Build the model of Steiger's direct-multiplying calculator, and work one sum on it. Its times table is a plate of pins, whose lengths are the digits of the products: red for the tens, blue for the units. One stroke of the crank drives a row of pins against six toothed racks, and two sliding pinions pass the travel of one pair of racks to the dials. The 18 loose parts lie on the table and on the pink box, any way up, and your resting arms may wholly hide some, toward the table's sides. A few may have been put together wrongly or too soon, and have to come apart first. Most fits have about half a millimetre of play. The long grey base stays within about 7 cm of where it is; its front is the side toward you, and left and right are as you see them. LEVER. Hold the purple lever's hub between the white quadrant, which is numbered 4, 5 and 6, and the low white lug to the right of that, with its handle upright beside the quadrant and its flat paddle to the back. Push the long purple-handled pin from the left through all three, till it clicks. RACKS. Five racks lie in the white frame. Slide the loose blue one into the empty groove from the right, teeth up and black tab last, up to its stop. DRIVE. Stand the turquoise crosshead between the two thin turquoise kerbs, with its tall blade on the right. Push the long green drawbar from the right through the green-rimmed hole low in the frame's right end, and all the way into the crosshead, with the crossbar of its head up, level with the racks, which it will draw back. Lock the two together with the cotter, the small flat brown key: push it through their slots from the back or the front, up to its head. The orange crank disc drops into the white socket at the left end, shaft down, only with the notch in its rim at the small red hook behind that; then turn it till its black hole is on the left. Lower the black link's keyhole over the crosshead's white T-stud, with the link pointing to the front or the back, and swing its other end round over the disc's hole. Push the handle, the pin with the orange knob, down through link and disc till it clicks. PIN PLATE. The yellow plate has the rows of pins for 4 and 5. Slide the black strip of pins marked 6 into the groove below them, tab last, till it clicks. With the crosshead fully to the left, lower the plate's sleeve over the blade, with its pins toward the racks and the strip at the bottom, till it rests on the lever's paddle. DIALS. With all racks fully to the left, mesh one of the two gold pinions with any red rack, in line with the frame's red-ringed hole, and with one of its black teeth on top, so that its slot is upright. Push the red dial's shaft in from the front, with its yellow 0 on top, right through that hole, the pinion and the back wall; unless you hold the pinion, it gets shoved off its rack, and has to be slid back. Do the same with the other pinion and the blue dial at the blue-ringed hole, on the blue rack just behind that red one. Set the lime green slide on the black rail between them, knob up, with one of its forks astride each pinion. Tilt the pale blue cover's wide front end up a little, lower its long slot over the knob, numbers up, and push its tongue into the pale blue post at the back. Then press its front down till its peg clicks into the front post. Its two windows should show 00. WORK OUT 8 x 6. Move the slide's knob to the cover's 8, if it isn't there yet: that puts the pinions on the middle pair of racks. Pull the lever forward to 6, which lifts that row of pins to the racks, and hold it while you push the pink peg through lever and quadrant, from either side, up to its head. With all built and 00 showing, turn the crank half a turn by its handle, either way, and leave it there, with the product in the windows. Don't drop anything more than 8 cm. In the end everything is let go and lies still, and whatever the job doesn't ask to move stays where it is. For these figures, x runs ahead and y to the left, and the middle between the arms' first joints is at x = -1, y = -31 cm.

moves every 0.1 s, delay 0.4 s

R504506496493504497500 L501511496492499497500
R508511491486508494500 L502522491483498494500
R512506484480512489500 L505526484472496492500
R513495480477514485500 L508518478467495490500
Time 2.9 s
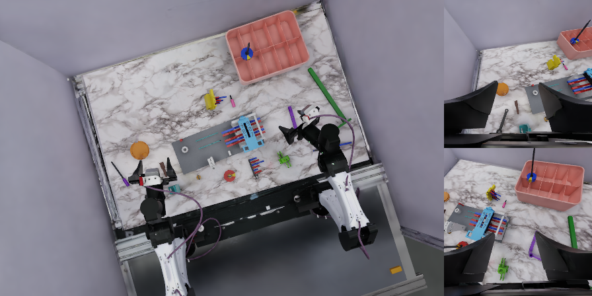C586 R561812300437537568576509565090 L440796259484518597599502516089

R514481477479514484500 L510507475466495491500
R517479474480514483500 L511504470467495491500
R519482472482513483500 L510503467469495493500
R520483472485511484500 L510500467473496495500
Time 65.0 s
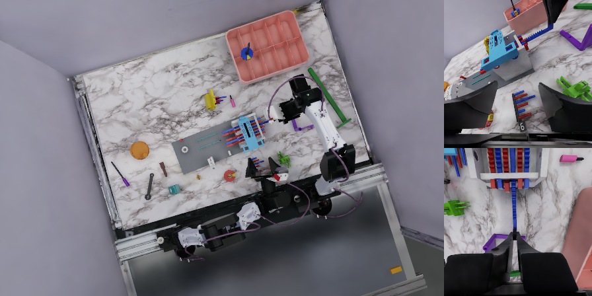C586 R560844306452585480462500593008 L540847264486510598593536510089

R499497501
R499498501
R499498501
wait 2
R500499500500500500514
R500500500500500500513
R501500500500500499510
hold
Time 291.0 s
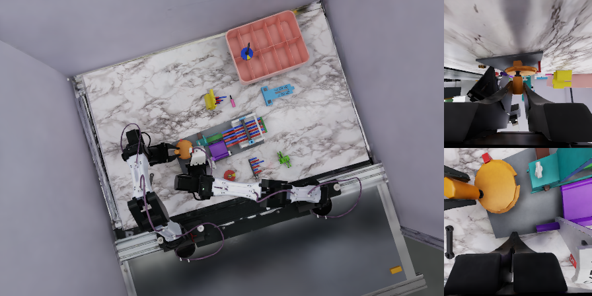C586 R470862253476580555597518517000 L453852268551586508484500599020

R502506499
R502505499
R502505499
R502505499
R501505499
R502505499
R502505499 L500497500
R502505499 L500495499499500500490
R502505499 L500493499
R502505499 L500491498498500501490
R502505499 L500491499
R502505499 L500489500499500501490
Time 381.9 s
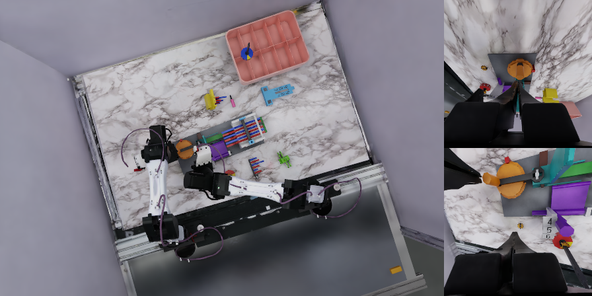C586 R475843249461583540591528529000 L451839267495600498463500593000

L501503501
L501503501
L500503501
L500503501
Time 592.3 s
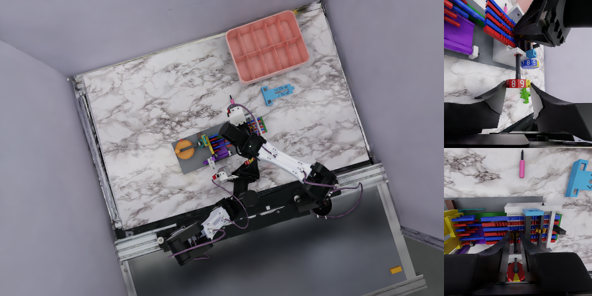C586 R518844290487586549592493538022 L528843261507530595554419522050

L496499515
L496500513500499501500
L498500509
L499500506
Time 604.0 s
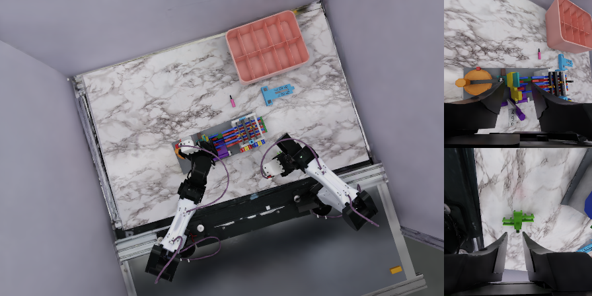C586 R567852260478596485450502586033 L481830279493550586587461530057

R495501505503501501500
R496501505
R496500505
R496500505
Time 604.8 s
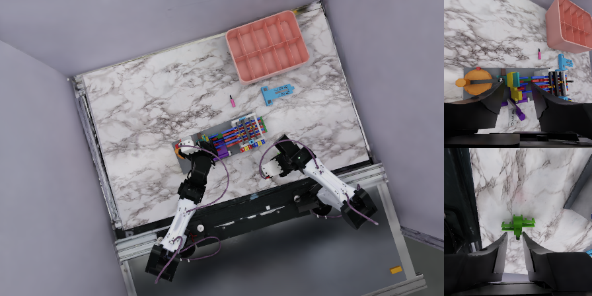C586 R566855260477596486450501587033 L481830279492551586587462530057

hold
hold
hold
hold
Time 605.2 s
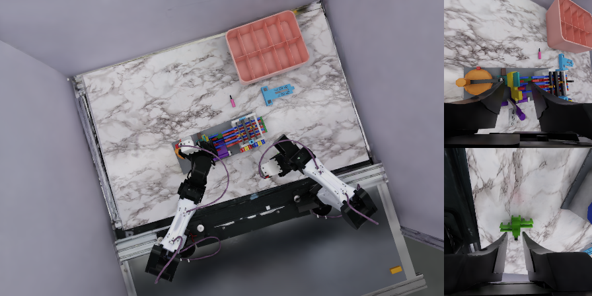C586 R566855260477596487450500587033 L481830279492551586587462530057

R500500500499500500468
R500500500499500500468
R500500500500500500480
R499500500500500500493
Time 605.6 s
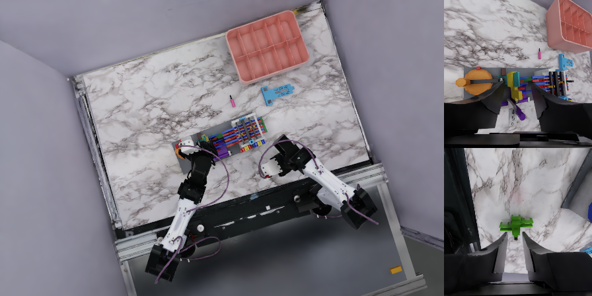C586 R566855260478597487451500587033 L481830279492551586587462530057

R499500501500500501493
R499500501500500500493
R499494500
R500489500
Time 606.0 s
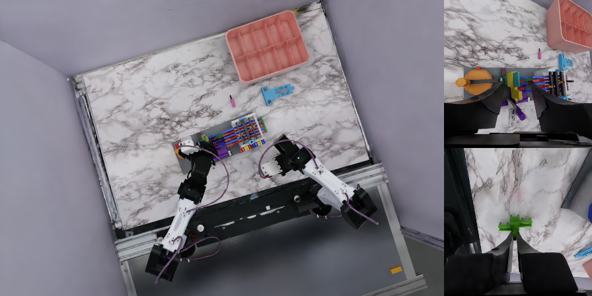C586 R566855260478597487451500587008 L481830279492551586587462530057

R499479501
R499469501
R499467501
R501471499
R503481496
R504487496
R502490497
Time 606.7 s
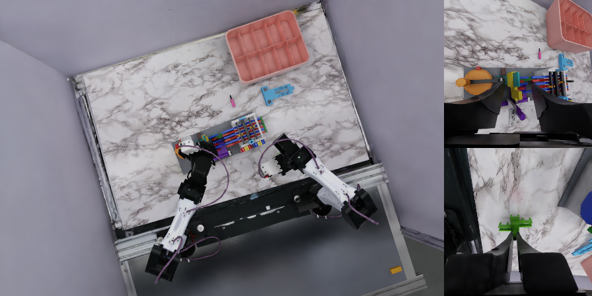C586 R565851261478597487451500587008 L481830279492551586587462530057

R501490499
R500490500
R499490500
R499492501
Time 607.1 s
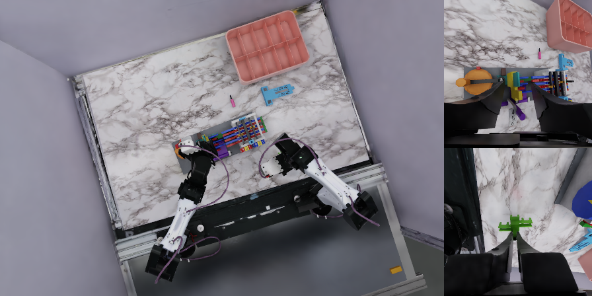C586 R566848261478597487450501587008 L481830279492551586587462530057

R499495500
hold
hold
hold
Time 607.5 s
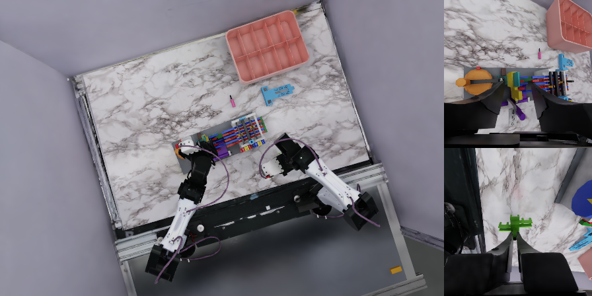C586 R566846261478597487450500587008 L481830279492551586587462530057

hold
hold
R507499499 L499496498499499499500
R514498497499498499493 L499491496498498499500
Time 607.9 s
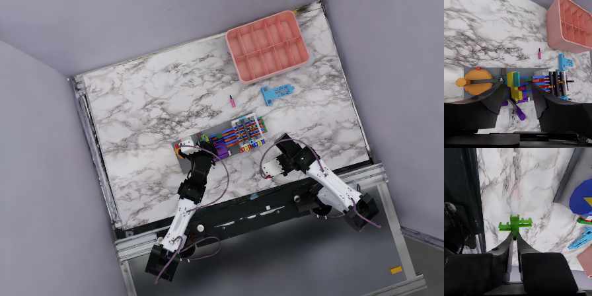C586 R566845260478597487451500587008 L481830279492551586587462530057

R525495495498501498493 L513482496499495491500
R533494493497504497493 L527470498501492482500
R528485500497515494493 L549466499504489472500
R520477506497524492493 L564470497505488465500
R502469517497534491493 L570481490502488463500
R489465525498541490493 L569489488499487463500
R478465529498548490493 L566491487498488465500
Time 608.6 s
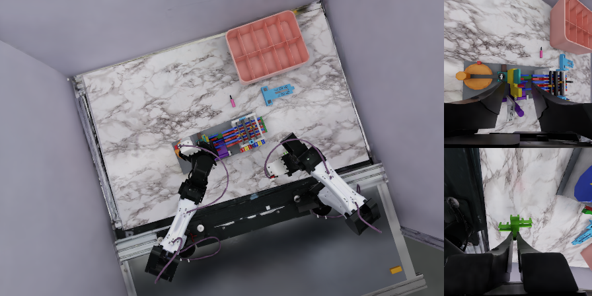C586 R571843260478597488455500589008 L483829277491554584583457536057

R471466530498552490493 L564489487498488467500
R464468530500555492493 L554494489499491473500
R460470530501557493493 L546500492500492478500
R456476528502558495493 L535510496501495487500
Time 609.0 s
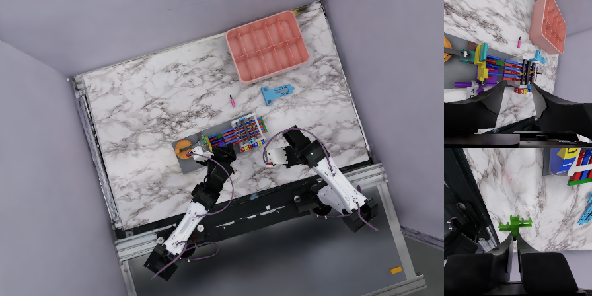C586 R569830269481598496487502599008 L506825273503554584559431542057

R453479528502558497493 L531515499502497492500
R452486526503556499493 L525516499502498496500
R451489525504554501493 L521517498502499498500
R452495523504549503493 L516514496
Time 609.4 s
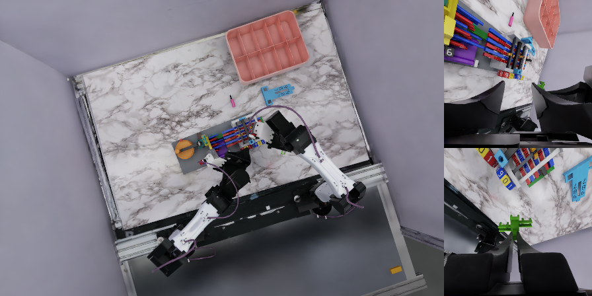C586 R554818280485599507536499593008 L520827269509555583542422547057

R451499523505545506493 L513513496501500499500
R456511522506537507493 L509509497
R460522522506529507493 L507505498
R475533517505518504493 L505503498
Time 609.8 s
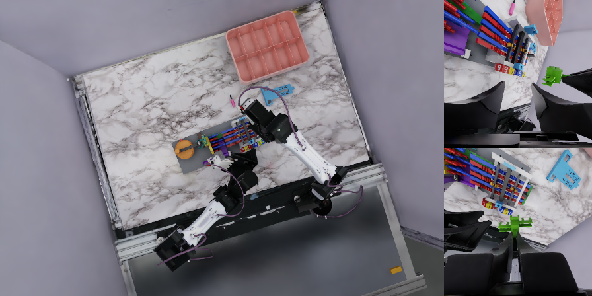C586 R538813286487598515571498570008 L526831268509555583540421547057

R484539516505509503493 L505503498
R494541511503504500493 L505503498
R498533508504502500493 L505503498
R499518508505502502493 L504504498
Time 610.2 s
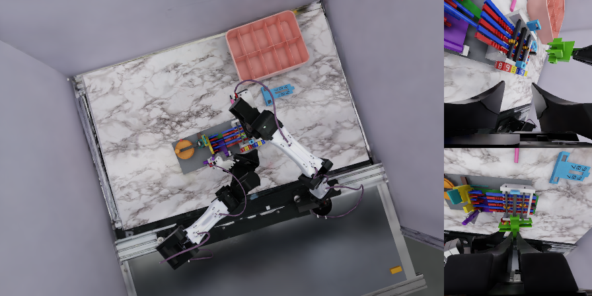C586 R525815290488597522590502543008 L527833268509555583540421547057

R501511507505501502493 L502503498
R501503507505501502493 L501502499
R501498507505501502493
R501496507505501502493
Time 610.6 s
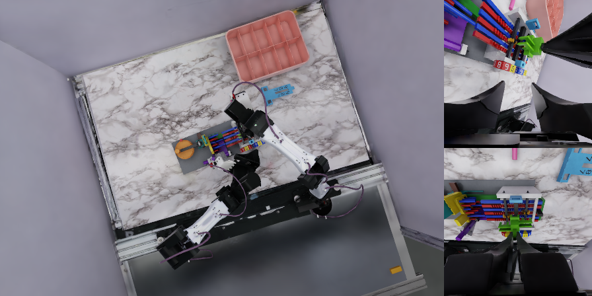C586 R524828290492598520592499539008 L528833268510554584539421547057

R501497506505501502493
R501497506505501502493
R502497506505501502493
R502497506504501501493
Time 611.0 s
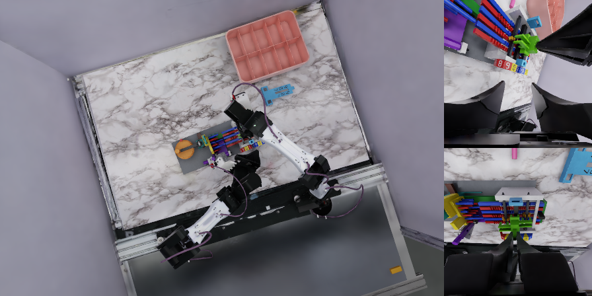C586 R524831290492598520592500539008 L528834267510554584539421547057

R501498505503501501493
R500500504
R501502502
R502501501
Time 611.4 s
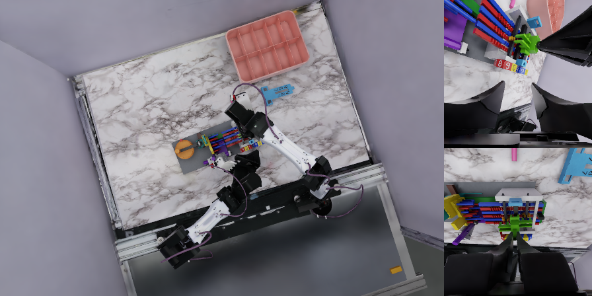C586 R524830291491597523592500539008 L528834267510554584539421547057

R502501500
hold
hold
R501503501
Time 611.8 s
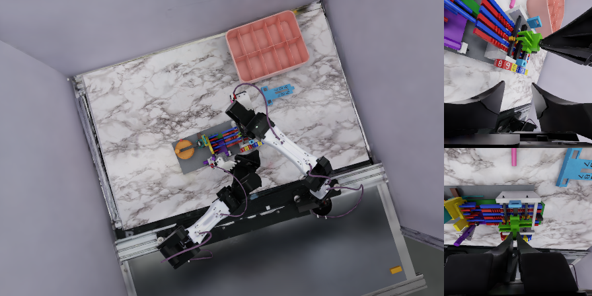C586 R524830292490596525592500539008 L528834267510554584539421547057

R501505502500501500493
R501507502
R500508502
R499507503
R499506503
R499505502
R501505501500500501493
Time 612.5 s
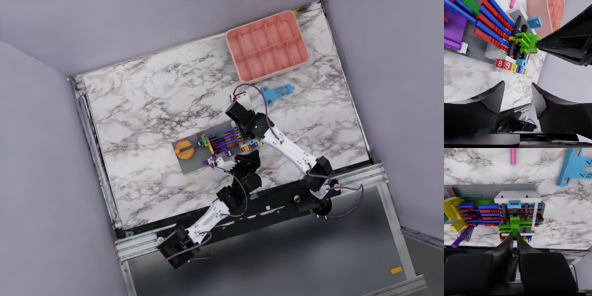C586 R525832291491597524592499538008 L528834267510554584539421547057

R501502500
hold
hold
hold
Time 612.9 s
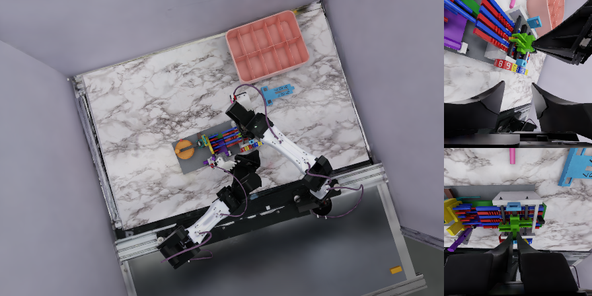C586 R525834292491597524593499538008 L528834267510554584539421547057

hold
R500502501
R499504502
R500506501
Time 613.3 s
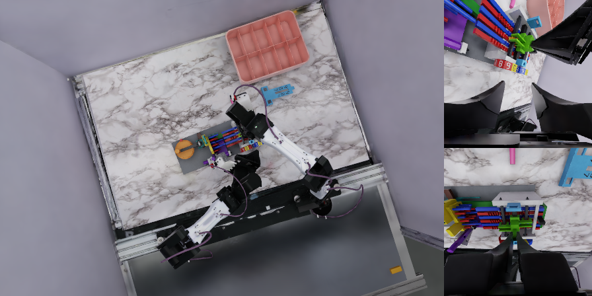C586 R525835292490597524593500538008 L528834267510554584539421547057

R501507500
R501506500
R501503500
R501503500
R501503500
R501503500
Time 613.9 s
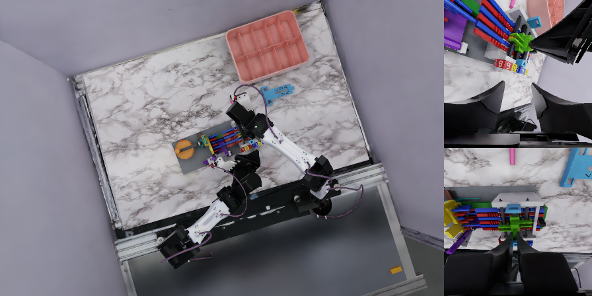C586 R525836292490596525593500538008 L528834267510554584539421547057

R501503500
R500503499
R500503499
R500503500
R500503499
R500503499
R500502500
R501502500
R501501500500500499514
R501500500500500500511
R501500500500500500509
R499498500
R498493499
R498488497
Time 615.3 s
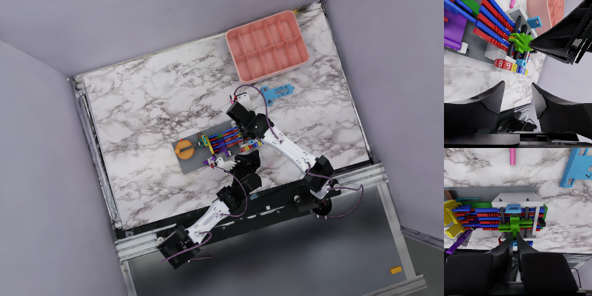C586 R525836292490596524593500538014 L528834267510554584539421547057

R499479495
R500469493
R501465494
R500464494
R500473494
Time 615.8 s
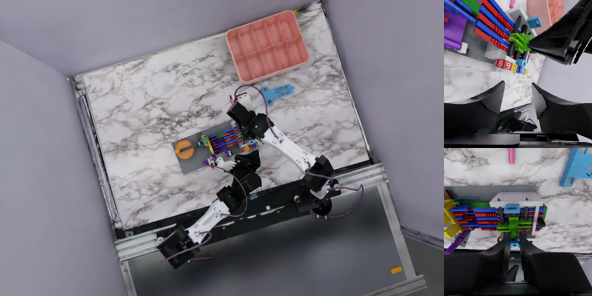C586 R525836292490597524593500538018 L528834267510554584539421547057

R500478494
R498482495
R497482496
R496482497502500503500
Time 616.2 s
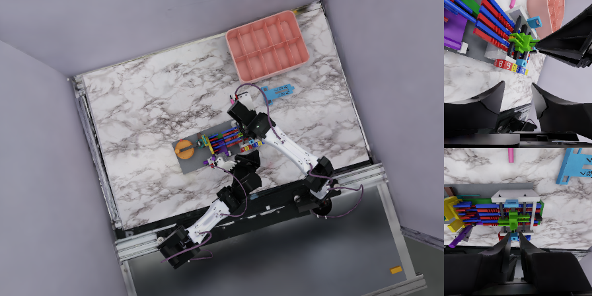C586 R526831291491597523593500538018 L528834267509554584540421547057

R495482498503500503500
R495484498503500503500
R497489498
R499495498
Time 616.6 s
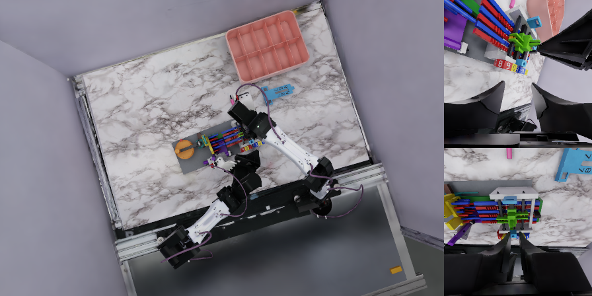C586 R527831290492597522593499538018 L528834267510554584539421547057

hold
R500503501
R500503501
R500503501
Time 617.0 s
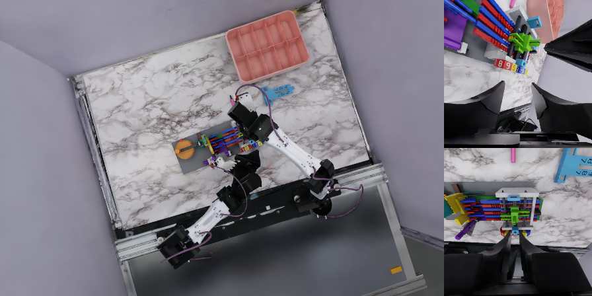C586 R526826290489596524592501538018 L528834267510554584539421547057

R500503501
R500503501
R500503501
R500503501
R500503501
R500503501
R503496497498501498500
R507489494496502496500
R507478500495510498520
R507472508495518499520
R510490523493532501537
R514509533491543502523
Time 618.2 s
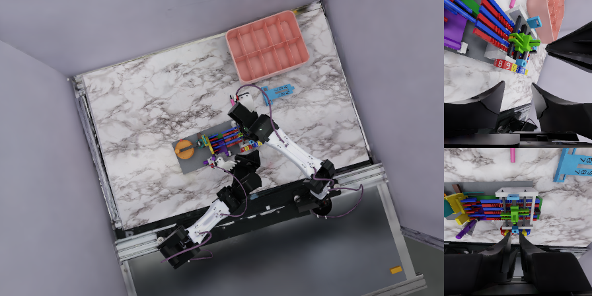C586 R526824289490596524593500538018 L528834267510554584539421547057

R522527540489550501516
R522533542488552501500
R522532542490552502500
R523530542492552503500
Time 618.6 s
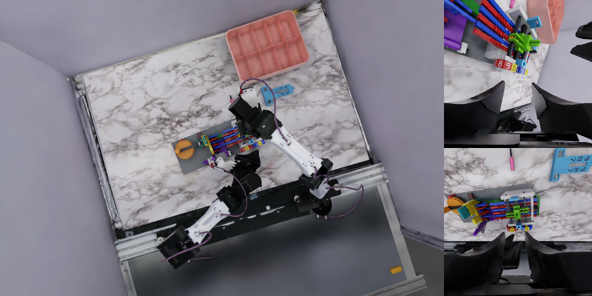C586 R526816295490596526598505517059 L528834267510554584539421547057

R527529540493551503500
R528529540493550503500
R527528538494546502500
R526527535494543502500
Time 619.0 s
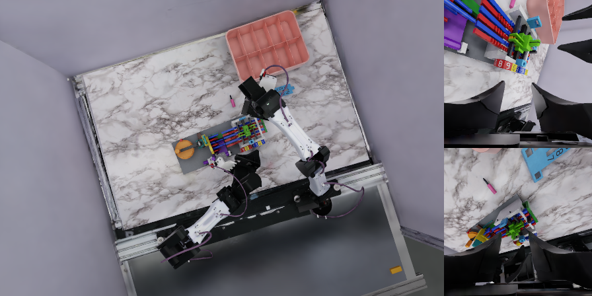C586 R533826310501598519594505466060 L528834267510554584539421547057

R526526528494538501500
R526524523494534501500
R523521519495529501500
R521520518496526501500
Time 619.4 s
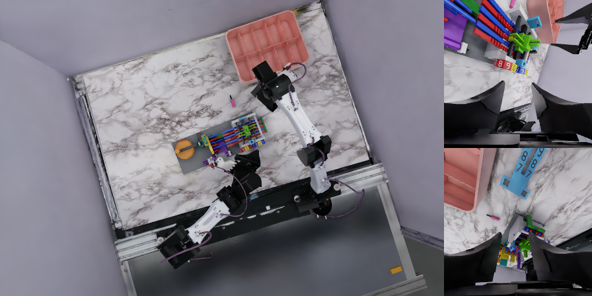C586 R543834323507599514568505427060 L528834267510554584539421547057

R516521513496519501500
R511523510497513501500
R507522503496507501500
R505523497495504500500
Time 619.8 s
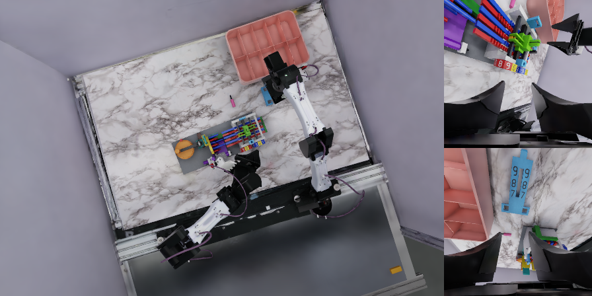C586 R551840331510599509543504410060 L528834267510554584539421547057

R504520494494502500500
R503515495495501500500
R502510496496501501500
R502510495496501501500
